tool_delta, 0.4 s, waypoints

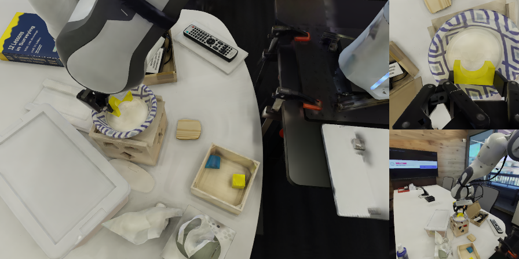R -181 492 326, -1 100 4, -46 4 -89, 61. Camera 679, -1 90 45, 100 1 0

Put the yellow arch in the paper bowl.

R496507523497501497460
